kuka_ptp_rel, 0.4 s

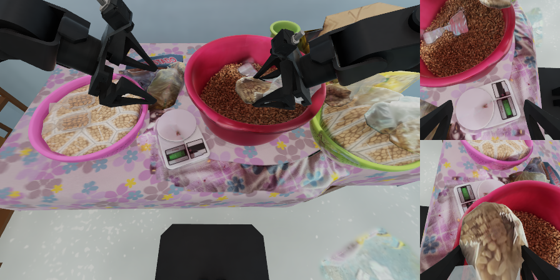R joints -90 51 102 -113 -63 23 24, 495 -80 268, 18 73 -66, 97 0 26, 55. L joints 78 -61 -81 112 74 -34 -38, 485 140 298, 18 -72 -67, -98 -10 -15, 77. Torso joints 12. Base. Camera 219 24 529, 51 -1 -86, 0 -100 1

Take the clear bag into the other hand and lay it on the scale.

R: PTP_REL {A1 3.43, A2 -5.04, A3 -3.22, A4 -2.54, A5 -0.54, A6 -6.88, A7 3.22}
R: GRIP(50.5)
L: PTP_REL {A1 -0.62, A2 3.80, A3 0.79, A4 4.41, A5 -2.31, A6 5.21, A7 0.06}
L: GRIP(78.4)
